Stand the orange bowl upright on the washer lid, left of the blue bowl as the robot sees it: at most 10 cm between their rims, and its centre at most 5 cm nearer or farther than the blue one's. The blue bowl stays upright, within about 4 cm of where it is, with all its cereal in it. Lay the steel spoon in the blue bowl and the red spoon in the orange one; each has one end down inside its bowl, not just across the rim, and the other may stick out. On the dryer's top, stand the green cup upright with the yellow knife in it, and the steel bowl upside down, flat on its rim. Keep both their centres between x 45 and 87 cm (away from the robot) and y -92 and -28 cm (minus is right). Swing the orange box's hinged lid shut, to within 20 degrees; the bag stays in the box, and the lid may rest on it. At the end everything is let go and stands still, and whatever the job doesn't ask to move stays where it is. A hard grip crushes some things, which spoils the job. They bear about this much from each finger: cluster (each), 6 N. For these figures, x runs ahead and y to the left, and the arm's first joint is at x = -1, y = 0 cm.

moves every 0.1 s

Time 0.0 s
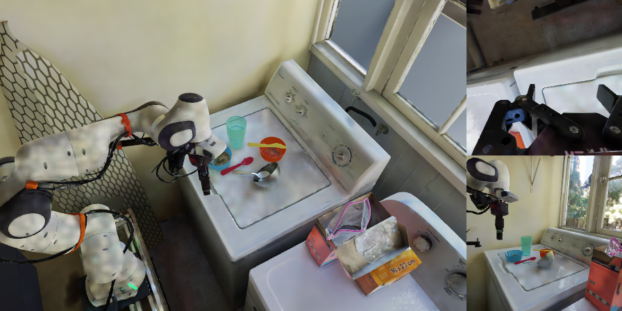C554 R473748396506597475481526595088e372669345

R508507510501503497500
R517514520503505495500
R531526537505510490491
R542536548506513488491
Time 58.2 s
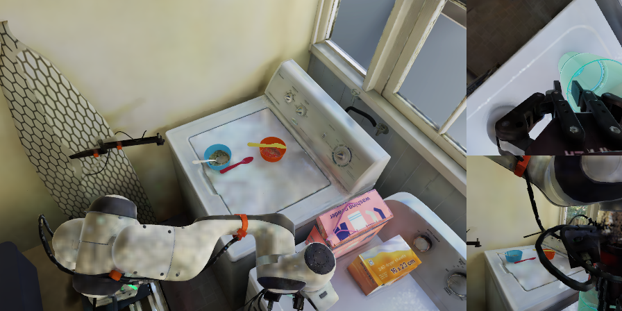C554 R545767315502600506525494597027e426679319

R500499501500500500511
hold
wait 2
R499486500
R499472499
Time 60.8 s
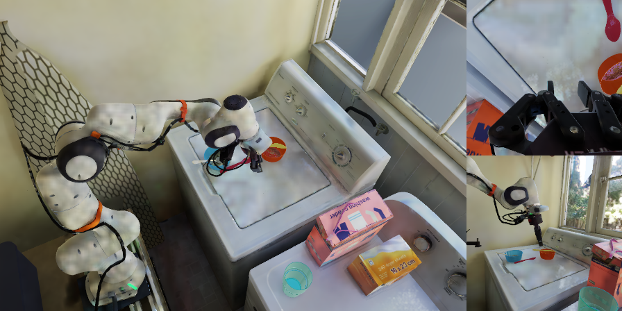C554 R522759428528596501507497600041e396674383

R488513586499502494500
R490513587499502494500
R491514585499502494500
R492515583499502493500
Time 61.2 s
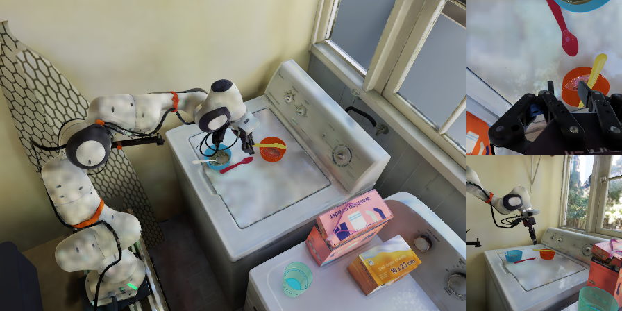C554 R516764453533595500505498600041e394679393

R496512571499502494500
R499510560499502495500
R503504540500502497500
R505499525502503499500
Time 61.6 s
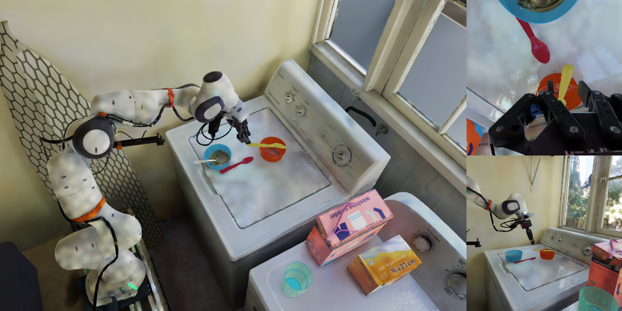C554 R514768467538592497503502600041e392687403

R505496515503503500500
R503494512503503501500
R501494512504503502500
R499494513504502502500
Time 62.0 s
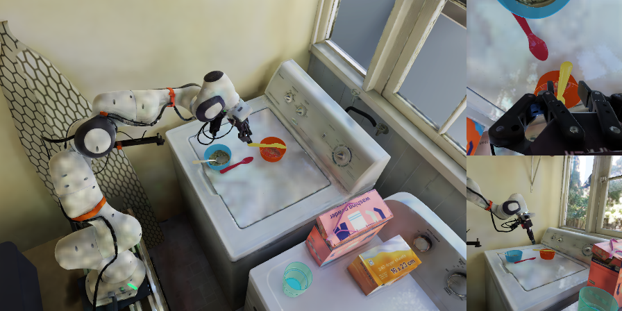C554 R516768468539592498504501600041e392688404

R498496511503502502500
R498498507
R498500503
hold
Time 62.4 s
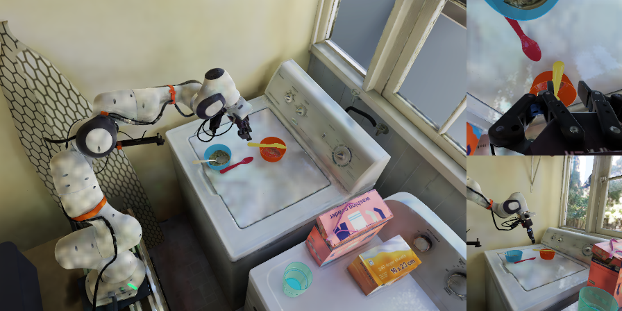C554 R515767471537593499506498600041e393688405

hold
hold
hold
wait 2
R503514498
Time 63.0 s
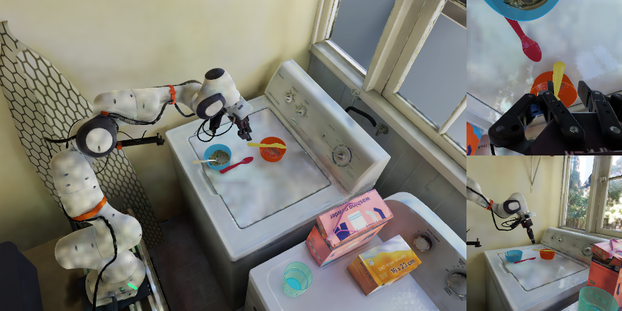C554 R515767471537593499506499600041e393689405

R505528497
R507536497
R509537496
R510534497499498498500
